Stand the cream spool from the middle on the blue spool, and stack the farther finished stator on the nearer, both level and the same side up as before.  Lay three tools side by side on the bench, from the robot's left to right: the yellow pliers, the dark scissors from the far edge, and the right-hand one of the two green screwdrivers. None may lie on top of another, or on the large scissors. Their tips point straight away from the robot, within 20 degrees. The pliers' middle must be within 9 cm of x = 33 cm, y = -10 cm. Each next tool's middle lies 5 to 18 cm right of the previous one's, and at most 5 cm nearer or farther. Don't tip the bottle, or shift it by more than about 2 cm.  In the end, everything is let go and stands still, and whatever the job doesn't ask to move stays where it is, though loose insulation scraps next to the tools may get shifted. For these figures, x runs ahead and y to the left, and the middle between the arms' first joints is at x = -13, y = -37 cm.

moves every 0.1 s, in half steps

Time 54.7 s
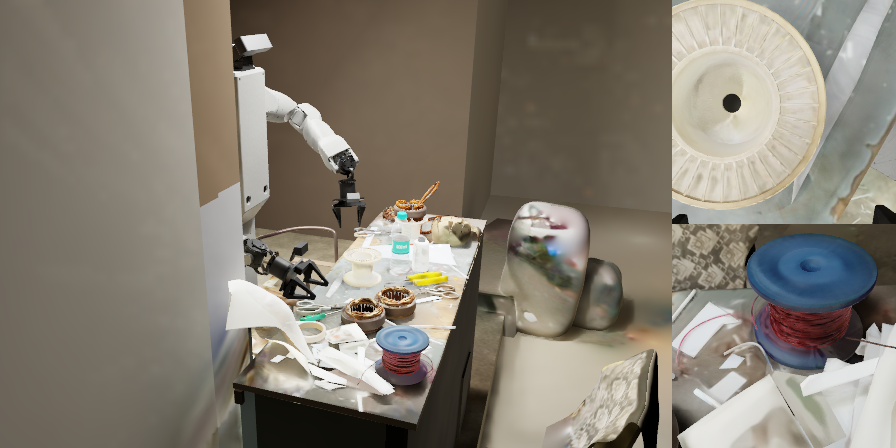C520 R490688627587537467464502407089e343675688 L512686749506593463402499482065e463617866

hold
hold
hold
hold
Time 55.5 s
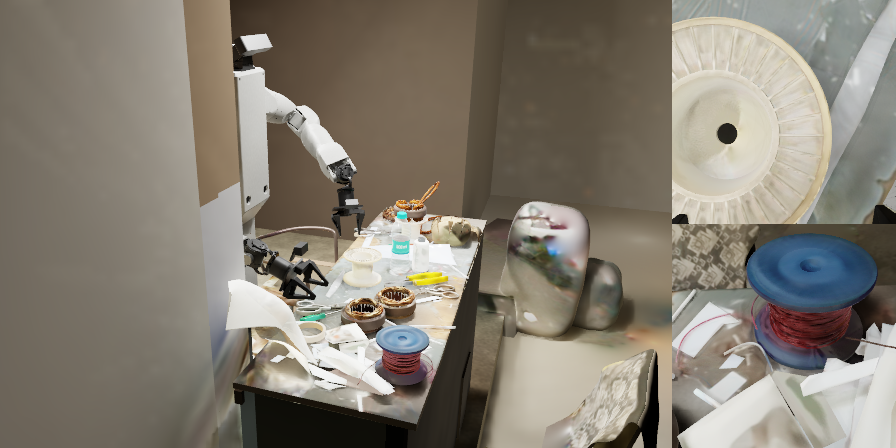C520 R490688627587537467464502407089e343675688 L511695746509588454402500482065e461620866

L494568470492500501500
L504562464494500500500e498558471
L505554460e504554469
L513548464
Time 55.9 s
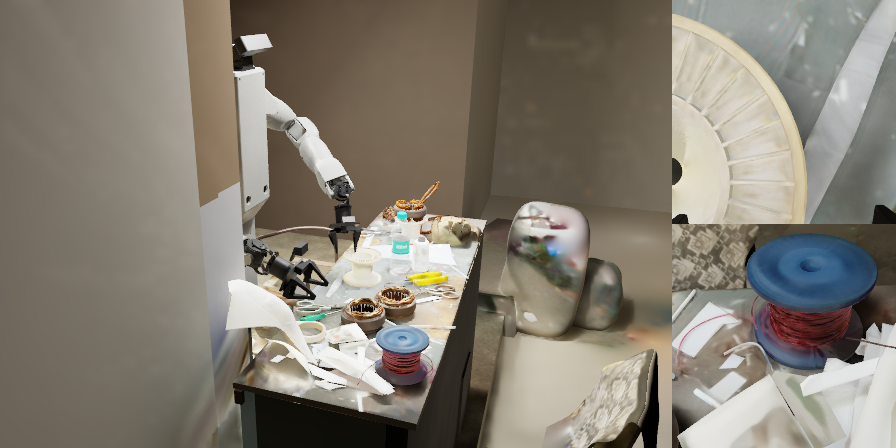C520 R490688627587537467464502407089e343675688 L509709741507587452402498483065e459630861

L515536471
L508524476
L503510486497500499460
L500504494498500501460
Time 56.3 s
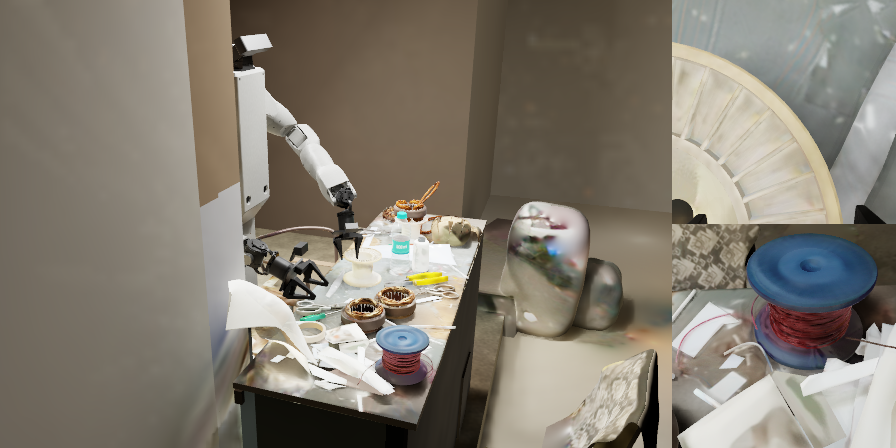C520 R490688627587537467464502407089e343675688 L512712737509587451402500482044e459635857

L501500497498500501460
L498502501500500500464
L497502499500500500464
L497502499500500500464
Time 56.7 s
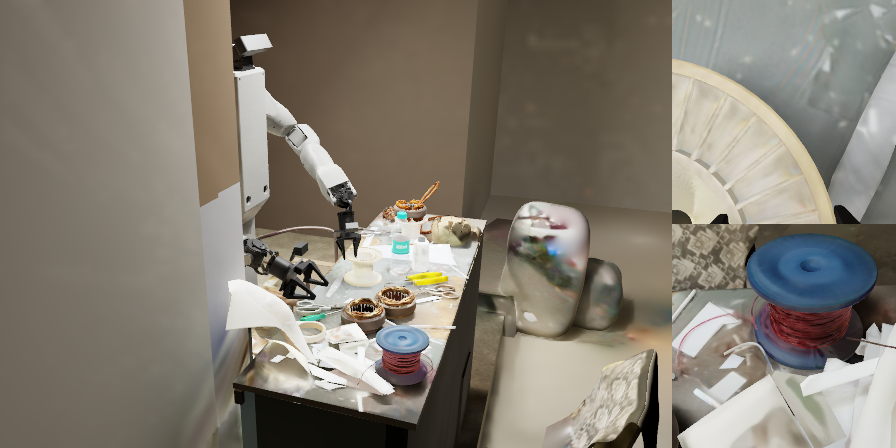C520 R490688627587537467464502407089e343675688 L512712737509586451402500482037e460635858

L499456498
L500412500
L495426498
L511462502
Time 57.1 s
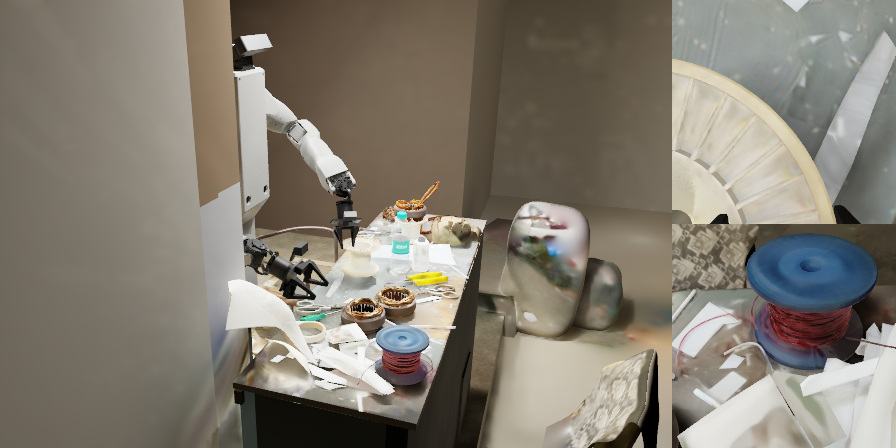C520 R490688627587537467464502407089e343675688 L511701737508586450402499482037e461632860

L508498506
hold
hold
hold
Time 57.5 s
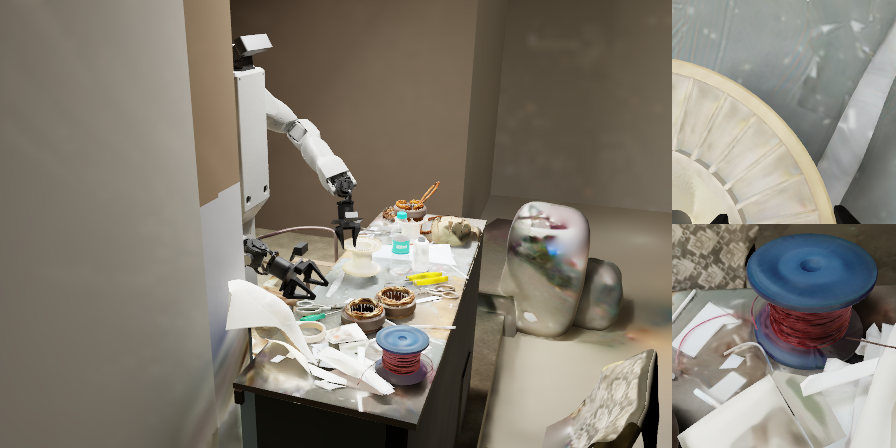C520 R490688627587537467464502407089e343675688 L511702738508587451402499482037e461631860

hold
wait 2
L504464471498502501490
L509432442
L516426420497504499490
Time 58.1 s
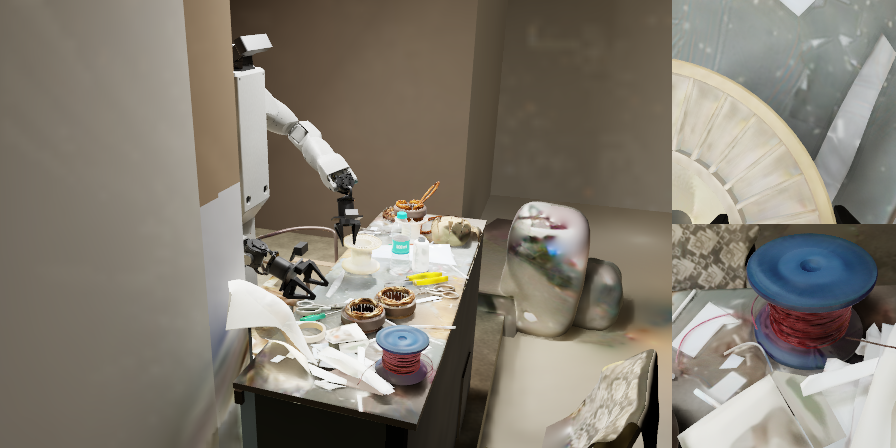C520 R490688627587537467464502407089e343675688 L510698735506588453402498482037e463633858

L520438414494504496490
L519456421e577498453
L510476452e566476476
L515476446e583464470
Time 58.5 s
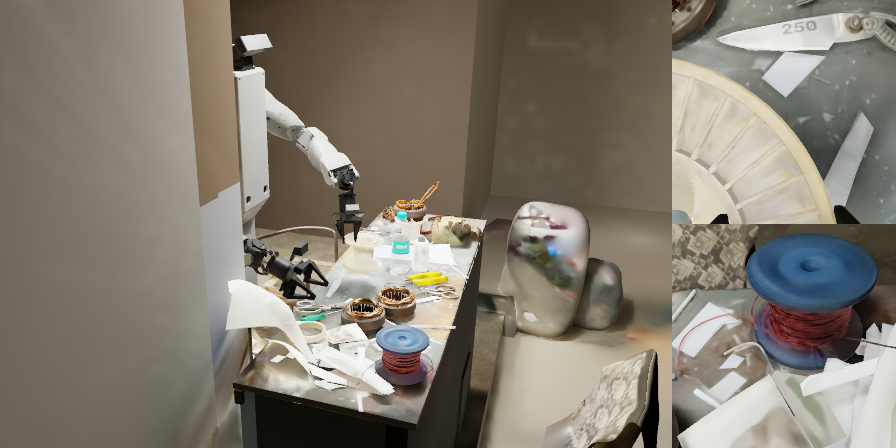C520 R490688627587537467464502407089e343675688 L510690720505586450401497485037e472637849

L530468434e601458455
L536460415501500496490e614456440
L531466427e602456447
L530466413e612456432
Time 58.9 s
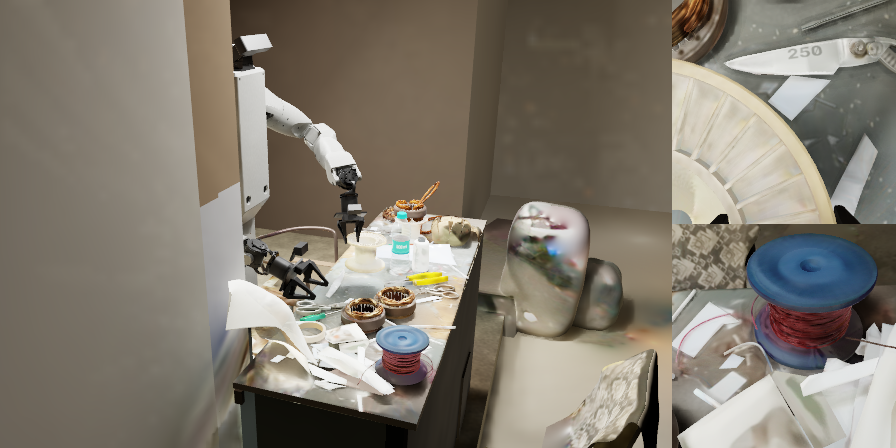C520 R490688627587537467464502407089e343675688 L513688714506587450401498485037e481633845

L531464396e618456415
L532462380501502497490e626458400
L529466398e611454413
L532468387e609462402
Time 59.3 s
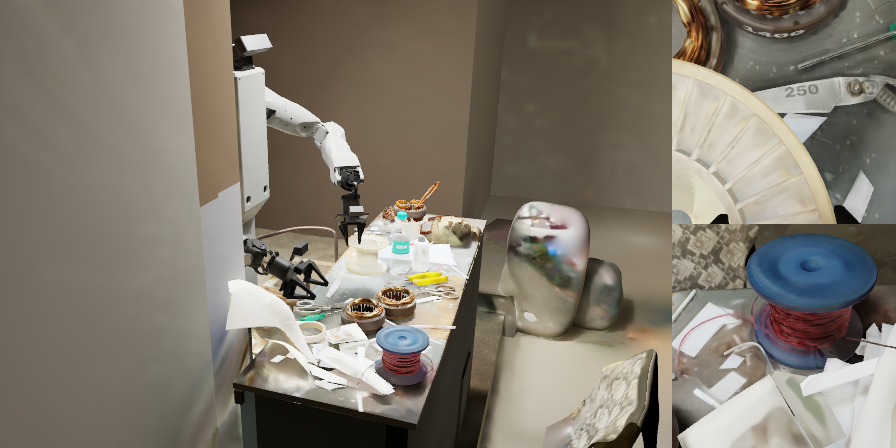C520 R490688627587537467464502407089e343675688 L514687705505587451401497485037e491630838

L533468380501504496490e605468390
L536468368501504496490e604472380
L532470393498504494490e586466401
L527472393e577472400
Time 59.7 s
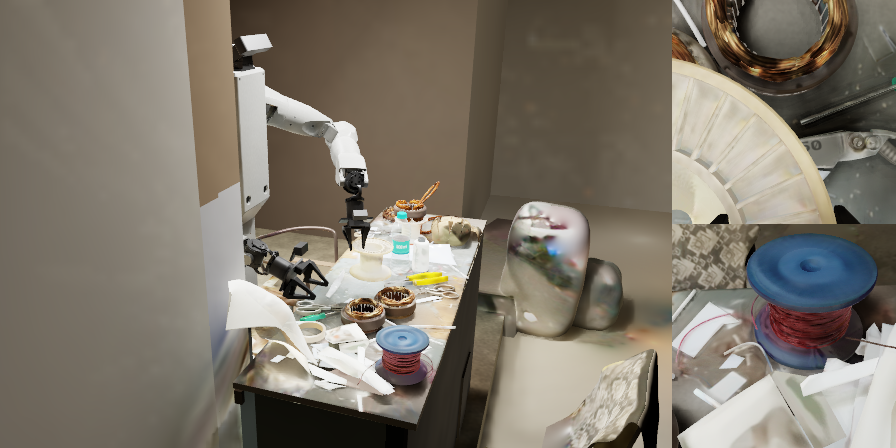C520 R490688627587537467464502407089e343675688 L517685691505587451401498487037e503628825

L527476397e567478402
L525478398e556486401
L514480433
L511488443
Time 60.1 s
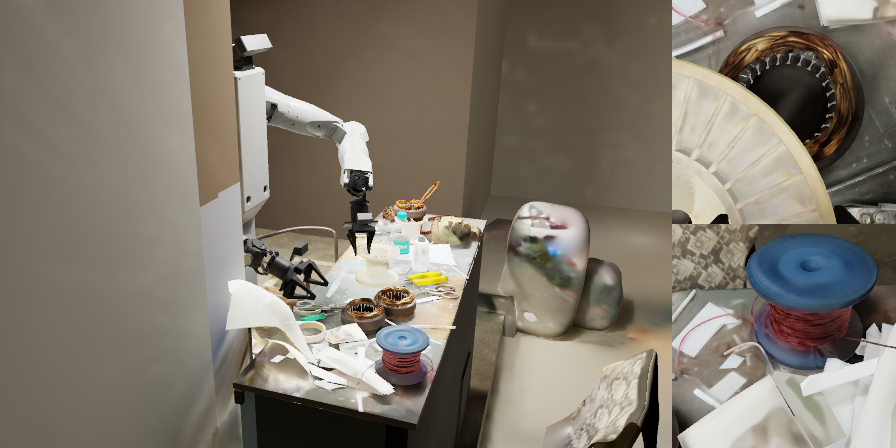C520 R490688627587537467464502407089e343675688 L520682675506586450401499488037e512625810

L512498438500502500490e533480437
L518502426e538472423
L514482438
L514480438
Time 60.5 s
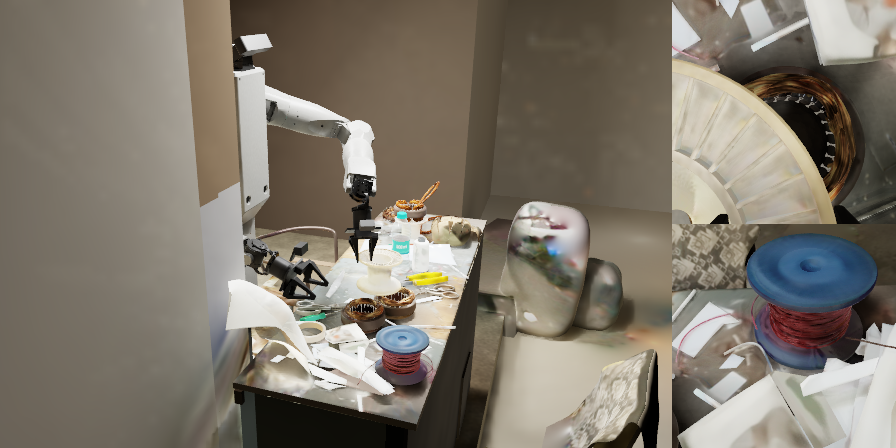C520 R490688627587537467464502407089e343675688 L521682665504587451401499489037e517622799

L514488431499502498490e527472433
L518500426e529466420
L513484440
L508482438
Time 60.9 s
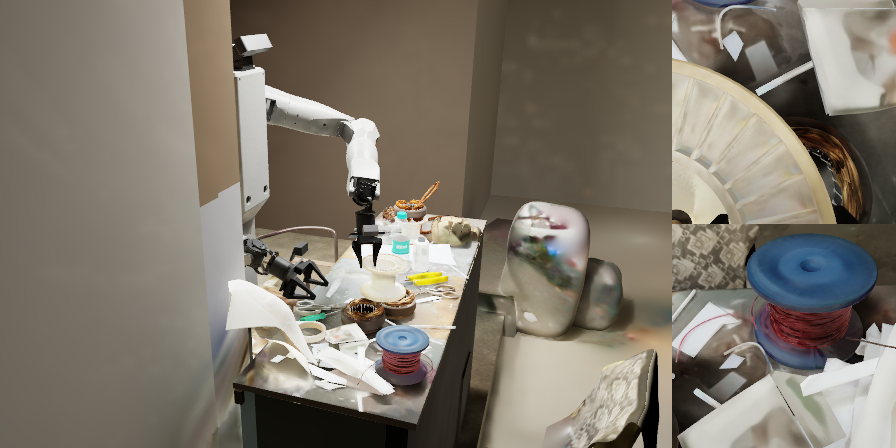C520 R490688627587537467464502407089e343675688 L523682654505587451401499490037e520618787

L512490432
L520500425500500500490e512478421
L506494447e514470444
L508480440
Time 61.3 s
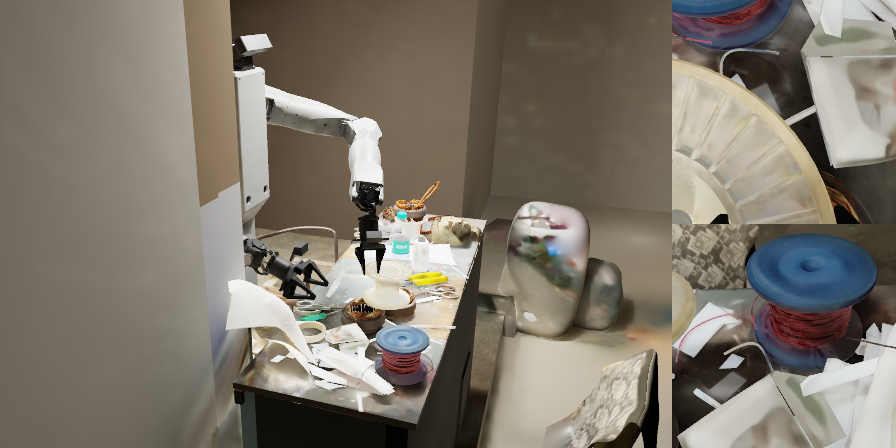C520 R490688627587537467464502407089e343675688 L525683643504587451400499490037e522616776

L511484430
L523494428499500498490
L506492445
L500490453
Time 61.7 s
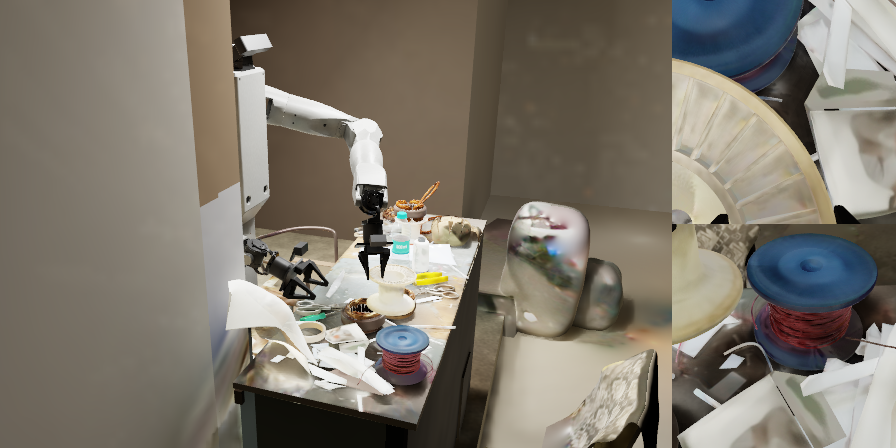C520 R490688627587537467464502407089e343675688 L527682632503587451400499491037e522615766

L505494460
L514496463e500484460
L512492468e502480465
L508486469
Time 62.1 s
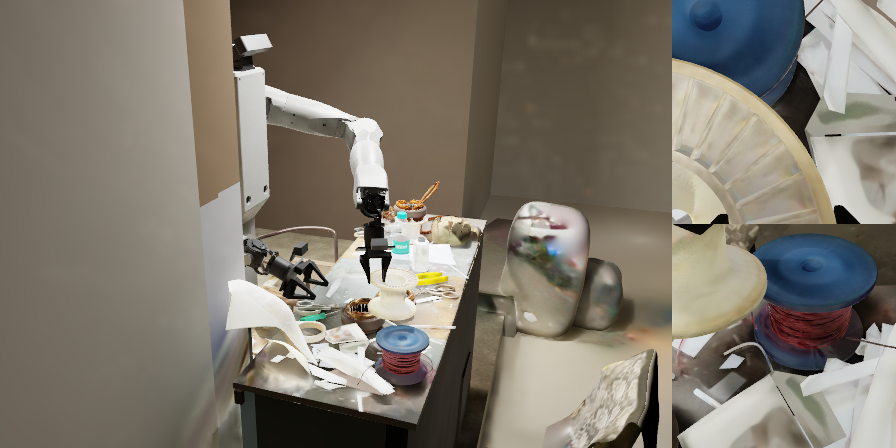C520 R490688627587537467464502407089e343675688 L528682626504587451400499491037e522613760

L506490475
L505494479
L504496482500502500490
L506494481
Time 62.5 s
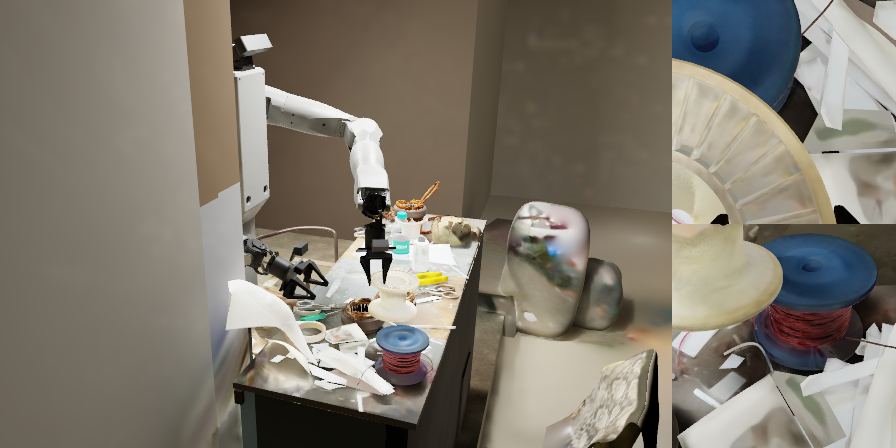C520 R490688627587537467464502407089e343675688 L528682623503587451400498491037e521612756

L508492480
L508494487
L504494492
L503496497
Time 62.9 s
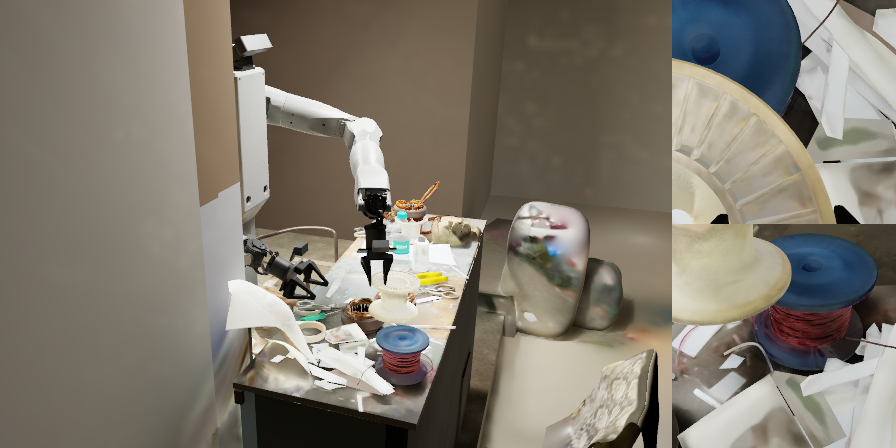C520 R490688627587537467464502407089e343675688 L528681621503587451400499492037e521612754

L506496498
L504496499
L506496498
L504498499
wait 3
L504500469
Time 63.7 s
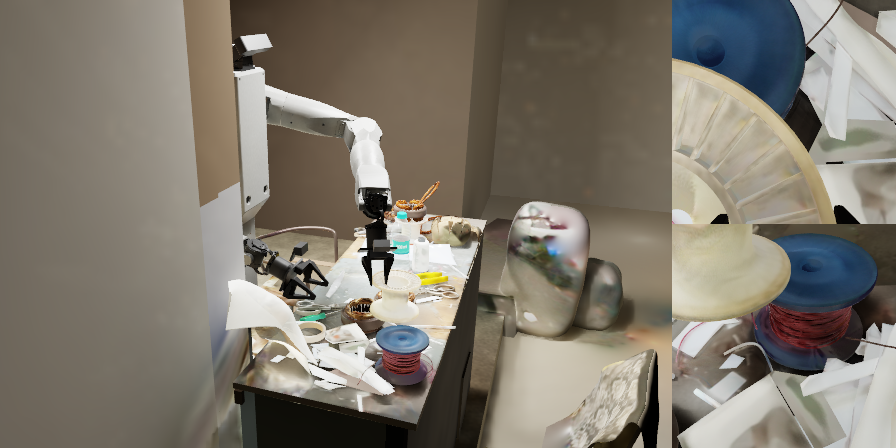C520 R490688627587537467464502407089e343675688 L529681621503587451400499491037e521611753

L508498440
L507494419
L496490440
L497496444
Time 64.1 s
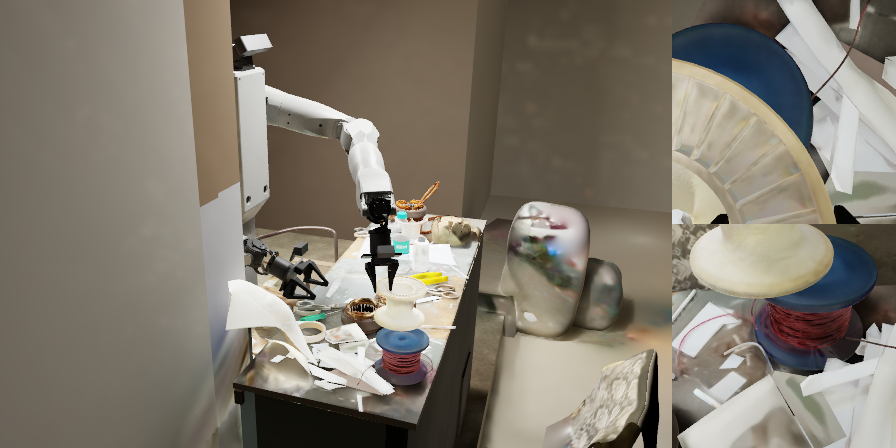C520 R490688627587537467464502407089e343675688 L531680609504587451400500491037e518611742

L500502441
L519504440e468510433
L506500447e470512445
L495514462500498500490
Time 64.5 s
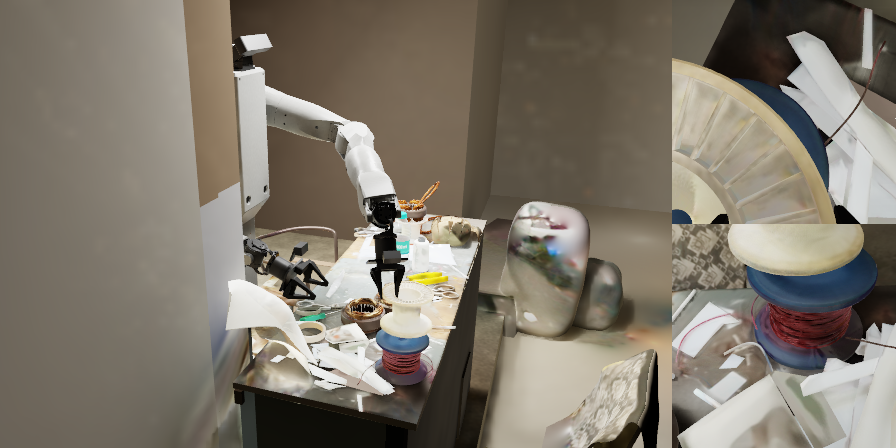C520 R490688627587537467464502407089e343675688 L534679598505587450400501491037e513611731

L489530476
L495534485
L500528489
L499522492
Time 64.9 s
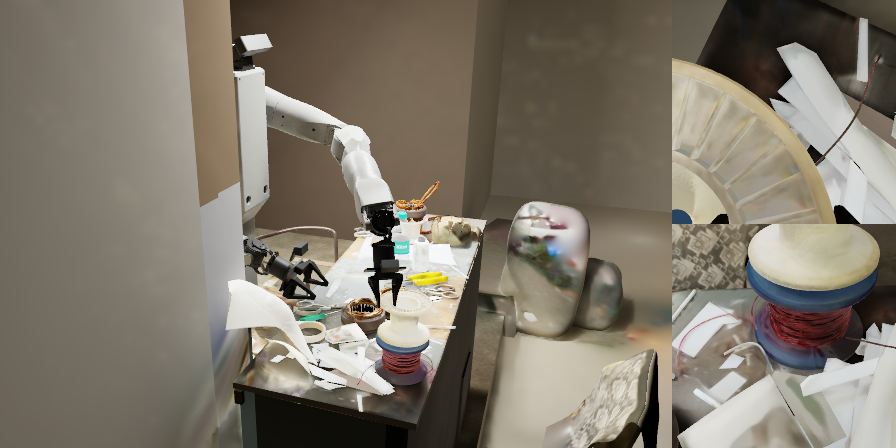C520 R490688627587537467464502407089e343675688 L533684595505587451400500491037e510613726

L498514494e487520492
L497514497e488524496
L496518499
L495526504
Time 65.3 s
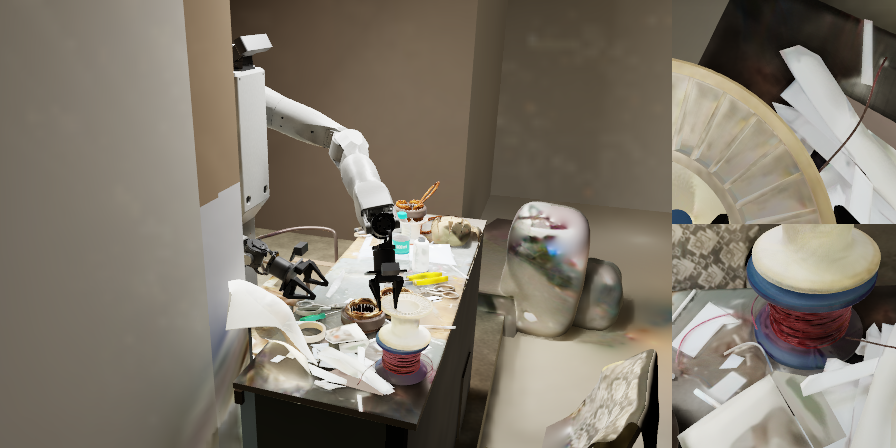C520 R490688627587537467464502407089e343675688 L533686594505587450400501491037e508616725

L497524503
L496514501501500502529
L496508501501500502529
L494508502501500502526
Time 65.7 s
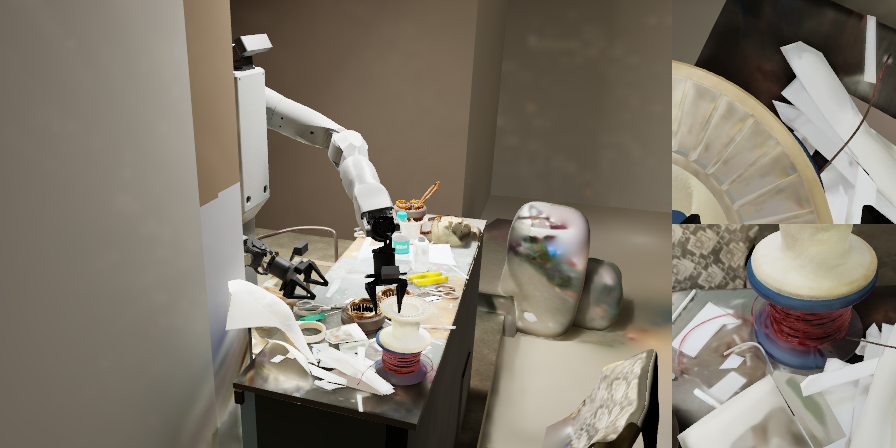C520 R490688627587537467464502407089e343675688 L533687594505587450400501491060e508616725

L495508504501500502508
L497506503
L497506503
L499506503
L499504503
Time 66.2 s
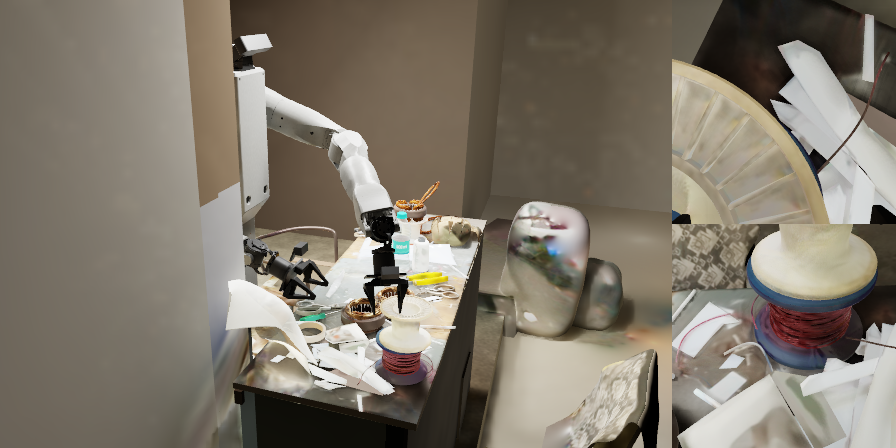C520 R490688627587537467464502407089e343675688 L533688594505587450400501491063e508617725

hold
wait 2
L500490506
L498478513
L497450529
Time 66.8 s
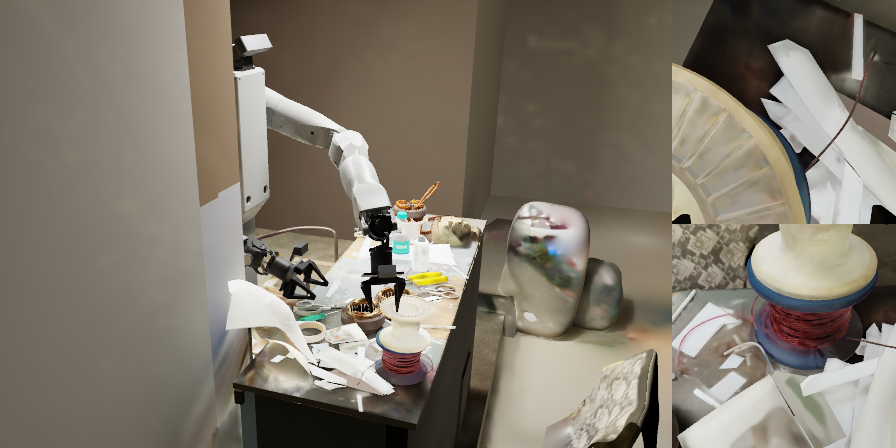C520 R490688627587537467464502407089e343675688 L530686595504587451400500492063e509616727

L503432544502500499500
L516440562505508496500
L522462575506514494500
L522474579507518491500
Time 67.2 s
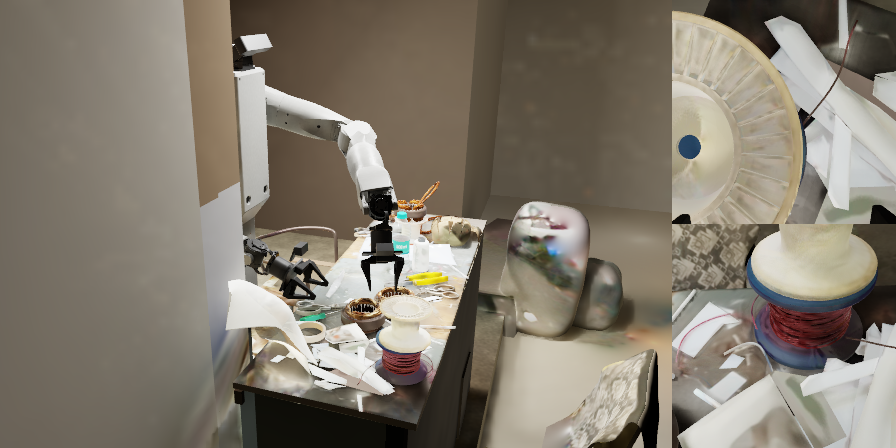C520 R490688627587537467464502407089e343675688 L531675605502588452400502498063e516611737

L518490555506510494500
L515498554505508496500
L511504562505512496500
L505506575507516495500
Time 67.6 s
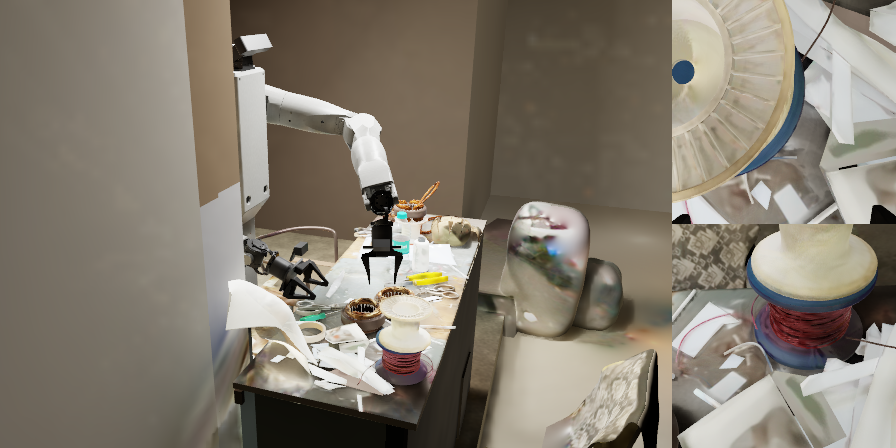C520 R490688627587537467464502407089e343675688 L531677617499590456400503508063e521606746

L522498556504508494500
L526498554502508495500
L516504562503514497500e513496553
L510510575507516495500e511500562
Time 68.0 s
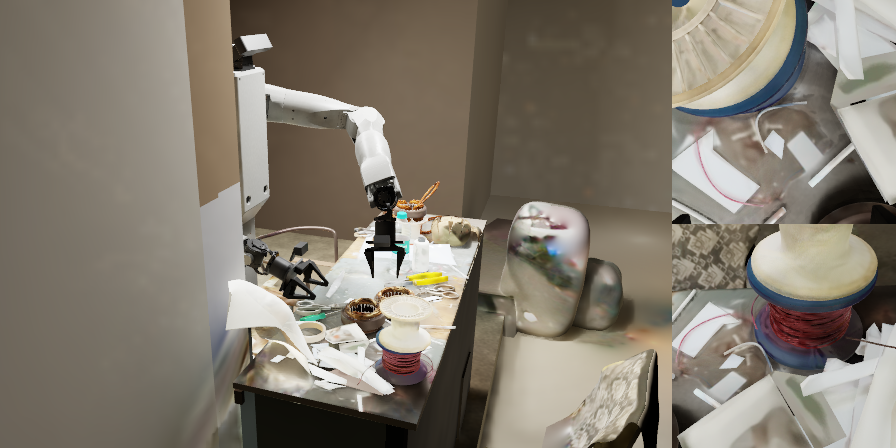C520 R490688627587537467464502407089e343675688 L534678629499591459402506517063e524603756

L514514557505508496500
L513514555504508499500
L510516562506514498500
L507518574508518497500e504504558
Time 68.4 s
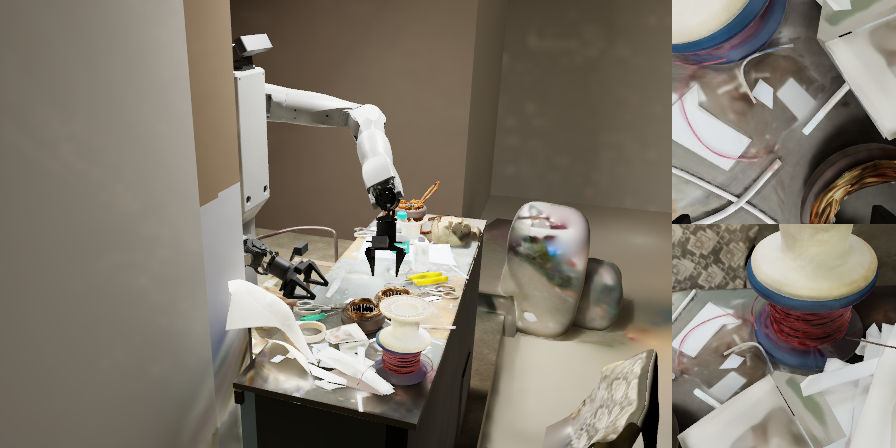C520 R490688627587537467464502407089e343675688 L534683641496593464404506526063e525602764

L517502549503510497500e499520545
L519510553502508499496
L509524567506514500500
L509526578508518499500e499512556
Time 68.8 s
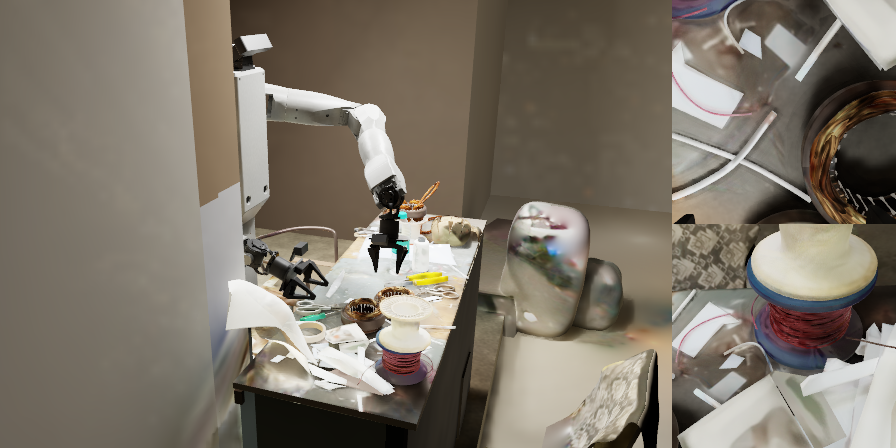C520 R490688627587537467464502407089e343675688 L536686652494594468407506536060e526603773

L512510551504512499500e493528545
L516512550502510499500
L506526564505516502500
L508528576506518500500e494516553
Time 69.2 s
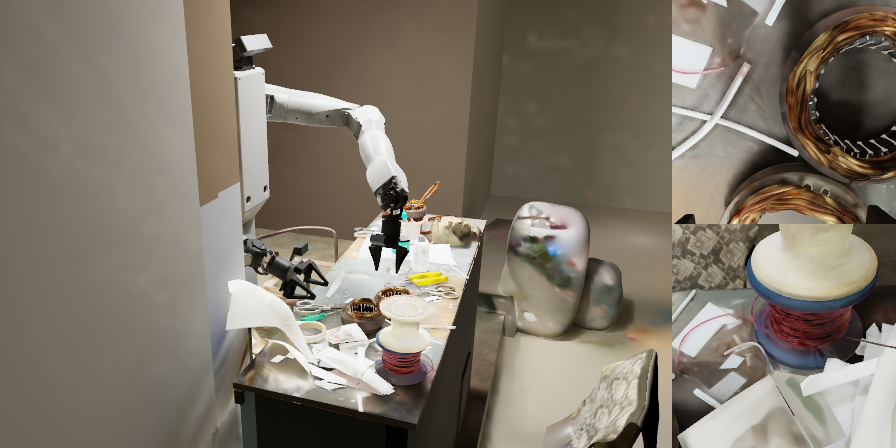C520 R490688627587537467464502407089e343675688 L537690663490595472411504546060e525606781

L512510551504510499500e488530543
L516514552502510499500
L506526564505516502500
L506526570507518502500e487522547
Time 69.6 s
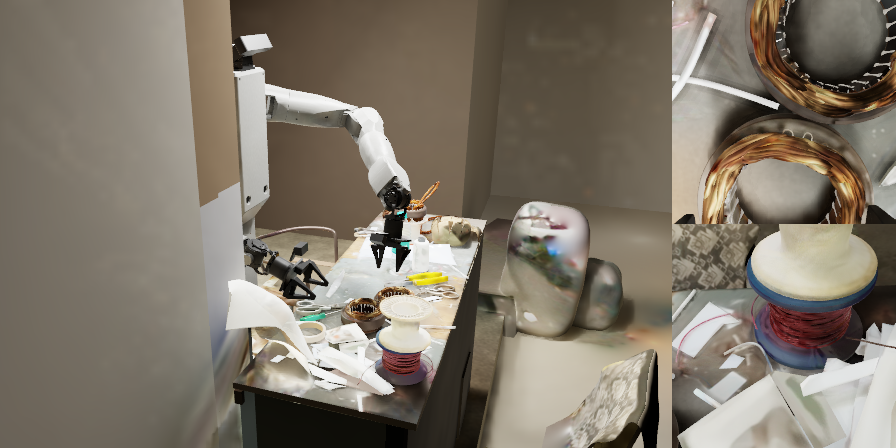C520 R490688627587537467464502407089e343675688 L539693674487596476417503555060e524609788

L510512552504512501500e483534540
L509514543501508502500
L498520543503510503500
L503514539503510501500e485526529
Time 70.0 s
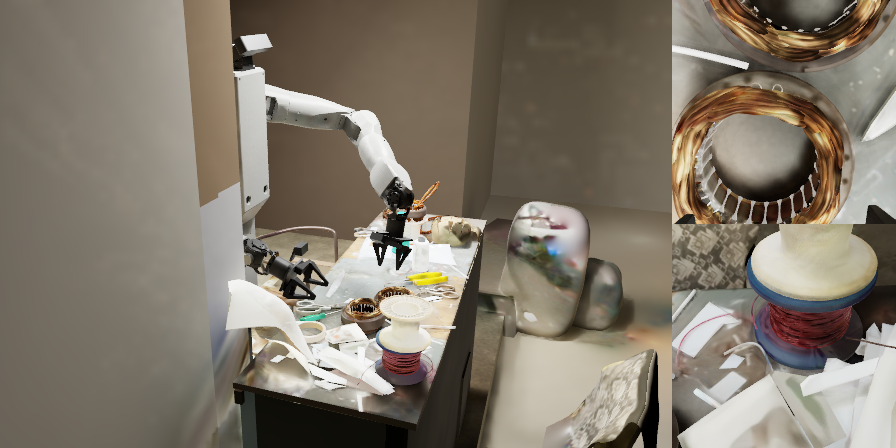C520 R490688627587537467464502407089e343675688 L541695681485596478420501561060e522612794

L507506531502508499500e482534526
L501514527
L494518525503504503500
L499510520
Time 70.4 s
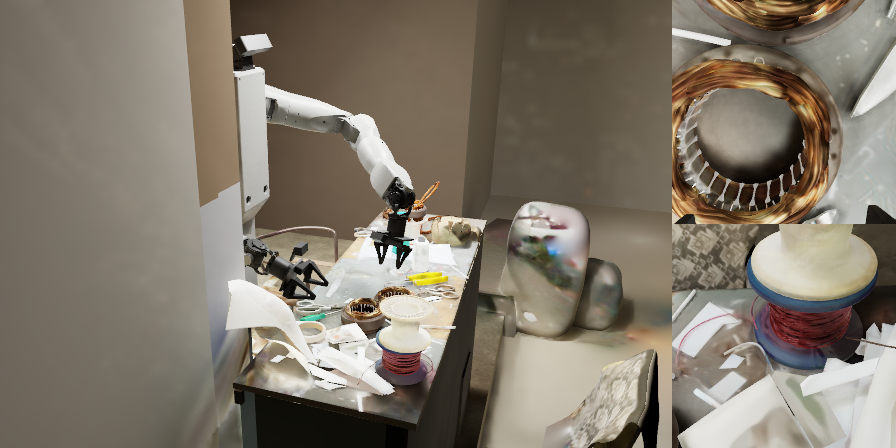C520 R490688627587537467464502407089e343675688 L541696686484597480423500564060e519617798

L502504516500504500500e490520512
L504502518500504500500e486522515
L497512520501504502500
L497510516
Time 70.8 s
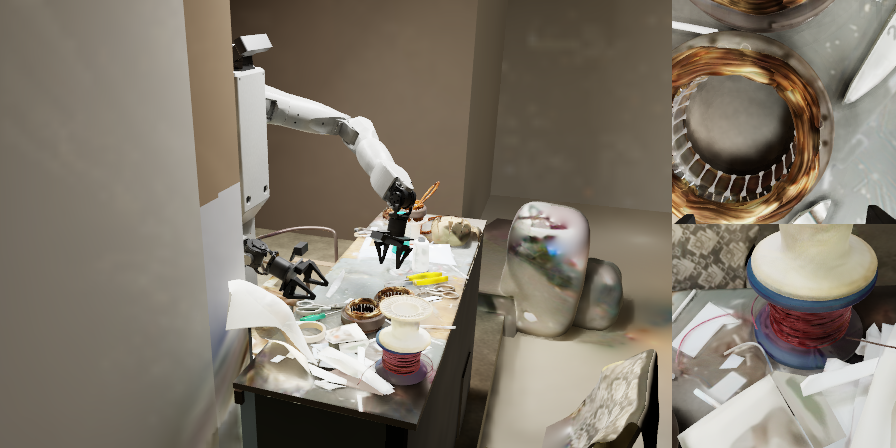C520 R490688627587537467464502407089e343675688 L542697689483597480425500566060e518619800

L502502506
hold
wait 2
L493528511
L487556517
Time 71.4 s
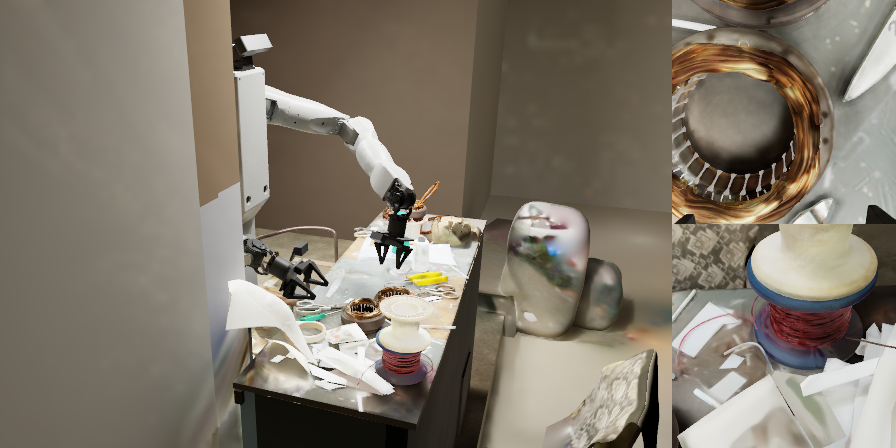C520 R490688627587537467464502407089e343675688 L542699689484597480425501567060e517620800

L482576526
L479584518e474552499
L484580503e474556488
L483580493
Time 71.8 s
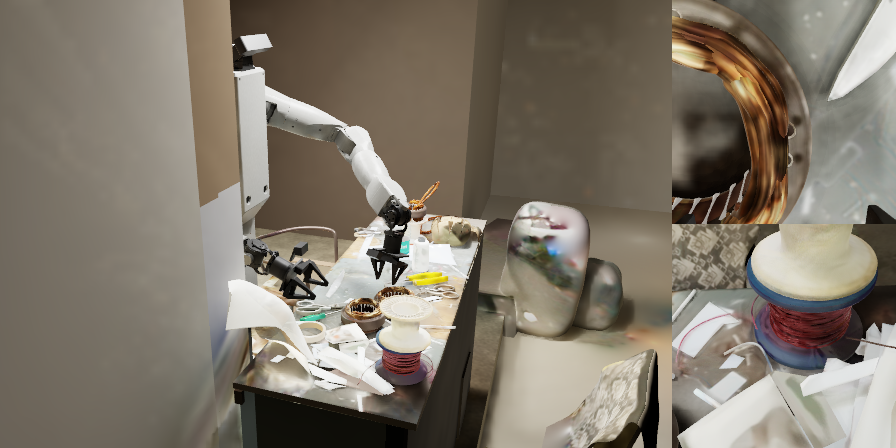C520 R490688627587537467464502407089e343675688 L539715694483597481425500566060e513628801

L477572483
L481564477
L488548483
L492538490e483532483
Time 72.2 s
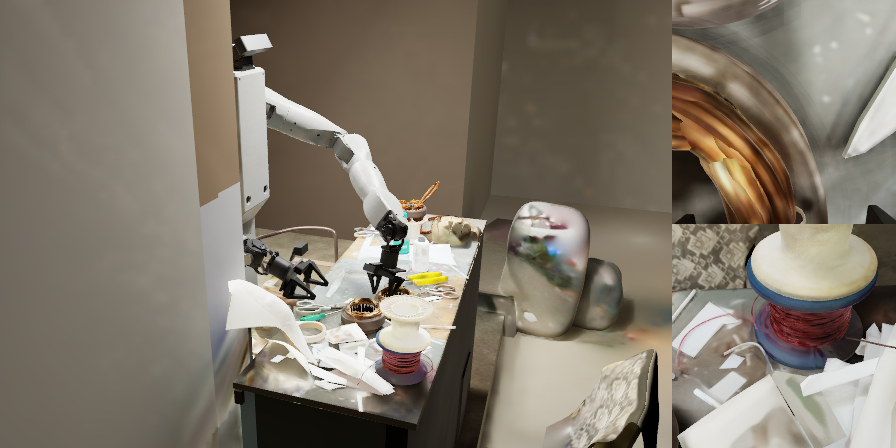C520 R490688627587537467464502407089e343675688 L537725691483597481425500566060e511634797

L494520496501502502460e488524491
L493512498501500502460
L494502500501500502460
L501502502502498499470
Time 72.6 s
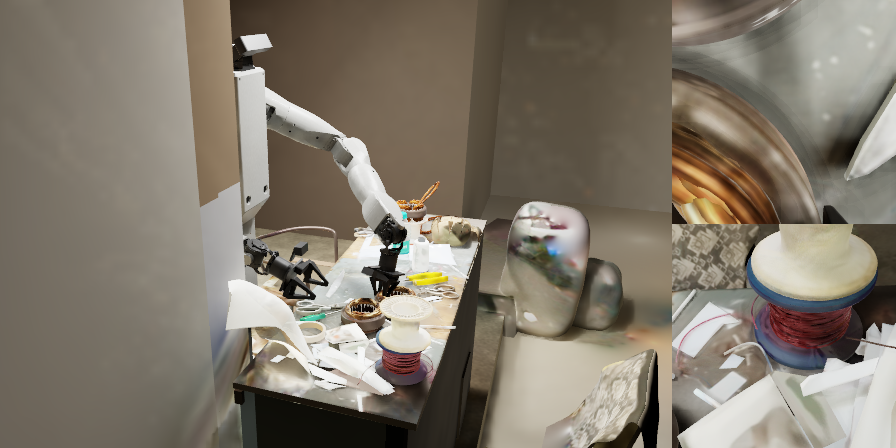C520 R490688627587537467464502407089e343675688 L536727690483597481426500567030e509637795

L500502500500500500471
L502500499500500500471
L507492495
L512486492
L515474488
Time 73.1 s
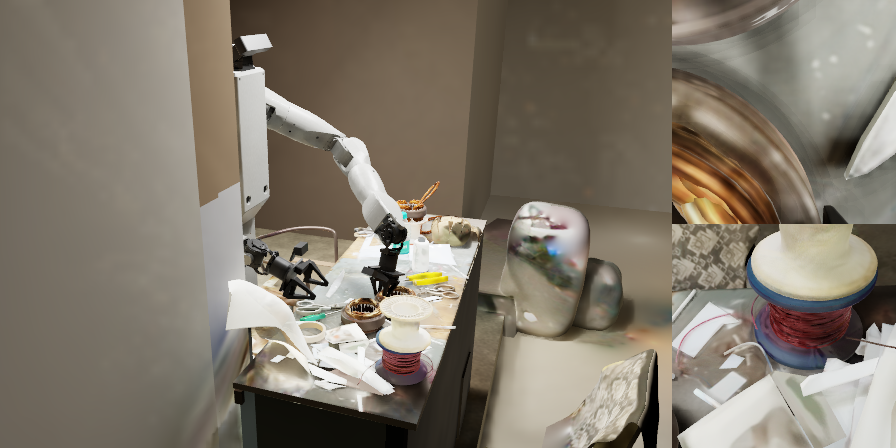C520 R490688627587537467464502407089e343675688 L536727690482597481426499567030e510636795

L523462487
L515448495
L513430495
L511404490
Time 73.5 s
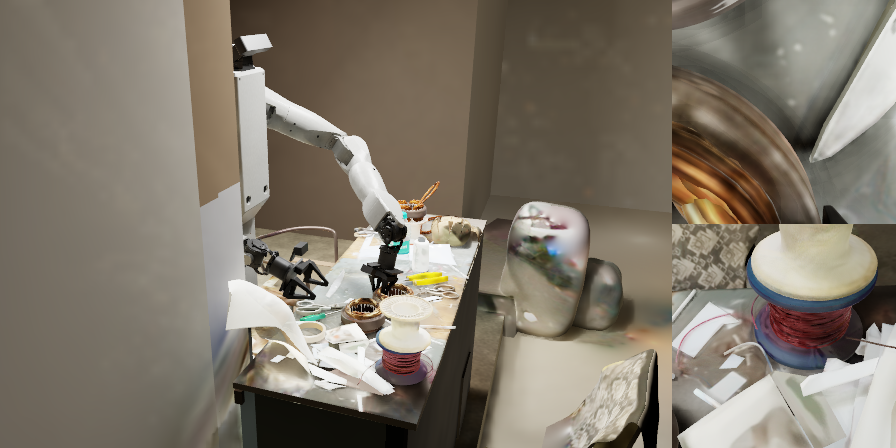C520 R490688627587537467464502407089e343675688 L533724693479597487426493567029e511634796

L521382482492500494490
L534372471488500491490
L539374467488498491490e517464513
L528394454488498491490e514476497
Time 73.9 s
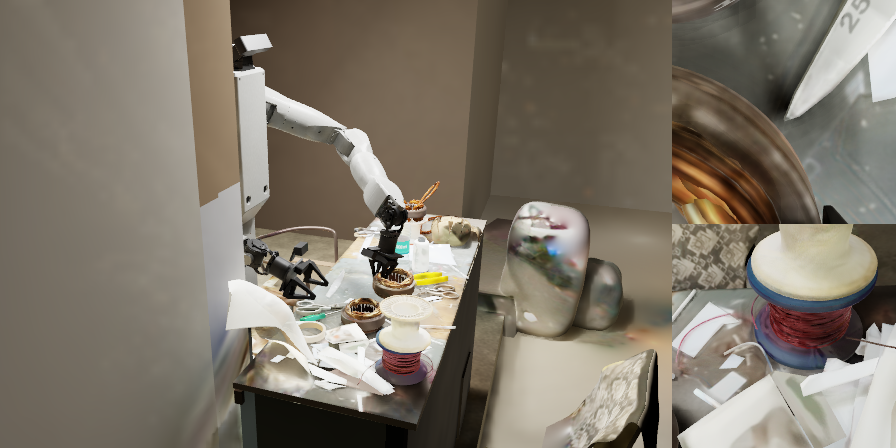C520 R490688627587537467464502407089e343675688 L535711694479597487425493566029e512630800

L510414445491500493490
L489434427492502494490
L478442410492502496490
L489446421490504495490
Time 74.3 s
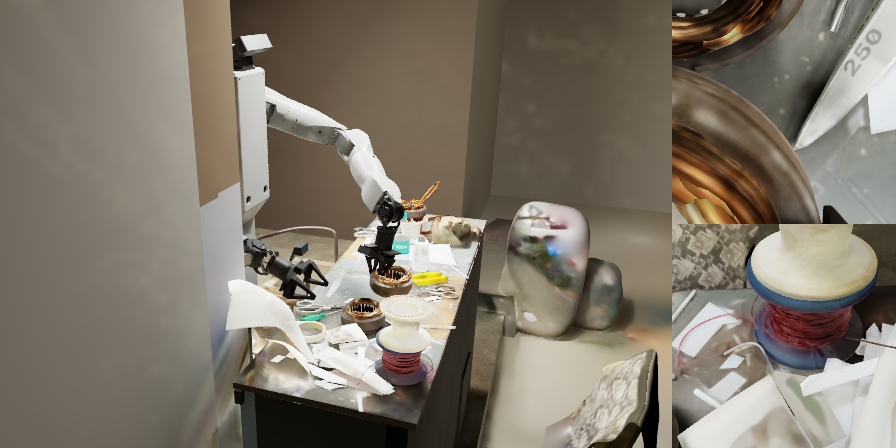C520 R490688627587537467464502407089e343675688 L530707687479597487425493566029e513630796

L489450417489504493490
L493454422491502493490
L499458426491500493490
L498458429490502495490
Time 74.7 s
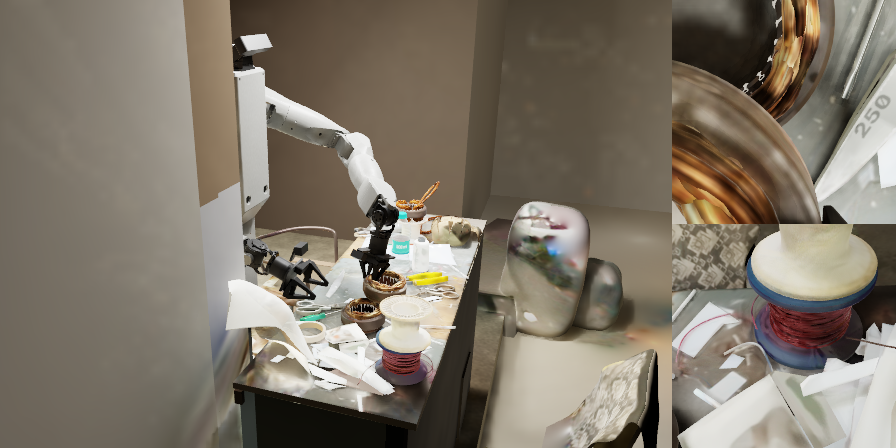C520 R490688627587537467464502407089e343675688 L526707679480597487426493567029e514631789

L499458432490500495490
L502460440492500494490
L504460446492500494490
L507460453492500494490e500502477
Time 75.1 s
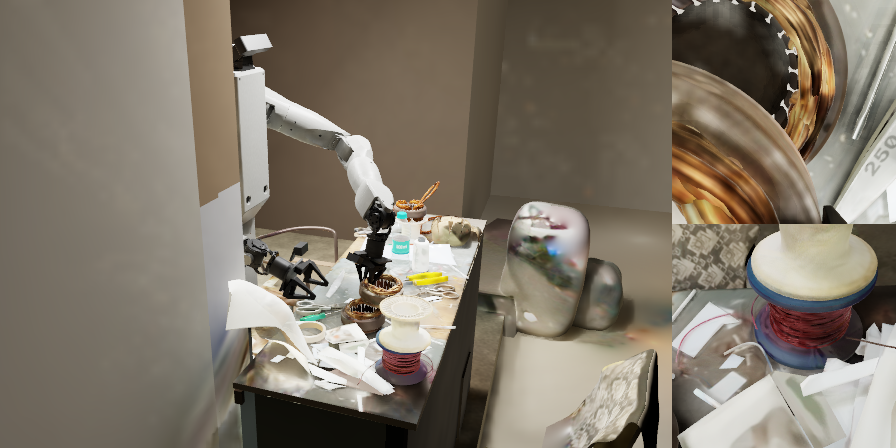C520 R490688627587537467464502407089e343675688 L523707673480597487426493567029e514633785

L508460457490500495490e500502481
L508462457490500495490
L508462457492500494490
L509458454492500494490
